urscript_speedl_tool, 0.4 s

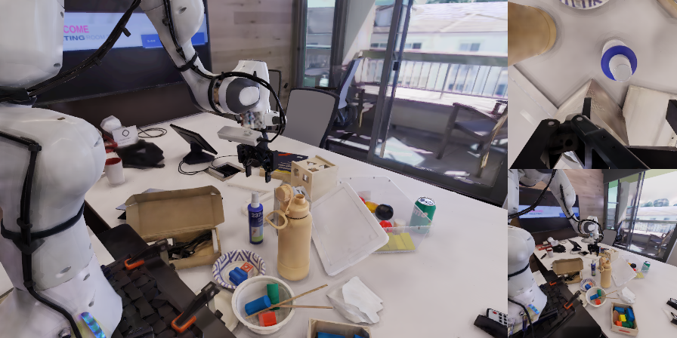R 4 422 796, 2 100 -6, -78 6 63, 72. Camera 652, -1 44 90, 100 2 0

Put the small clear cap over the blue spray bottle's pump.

speedl(in_tool([-0.001, 0.001, -0.009, 0.00, 0.00, 0.01]), a=5)
rq_move(21)
